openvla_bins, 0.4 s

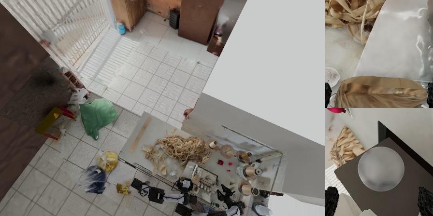R 517 717 1526, -31 -58 75, -30 81 50, 80. L 201 640 1528, 14 -50 85, 98 18 -6, 93. Camera 1762, 0 -35 -94

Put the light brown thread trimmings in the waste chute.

128 128 128 128 128 128 220 128 128 128 128 128 128 254
